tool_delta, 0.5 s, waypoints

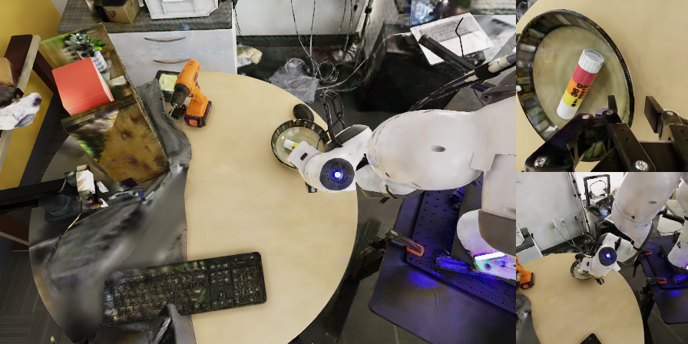R 154 856 451, -2 86 50, 6 50 -86, 36. Camera 915, 0 89 46, 100 0 0

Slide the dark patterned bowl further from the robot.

R493503511500500501464
